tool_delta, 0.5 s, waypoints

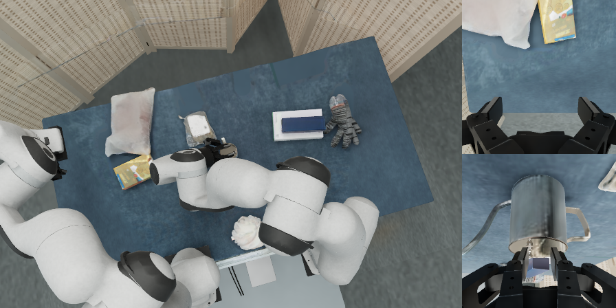R -9 1257 220, 68 65 33, -44 0 90, 26. L -522 1048 161, 1 100 0, 26 0 -96, 85. Camera 1352, 0 99 16, 100 0 0

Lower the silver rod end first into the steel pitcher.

R439499465501524501501 L500500500500500500500
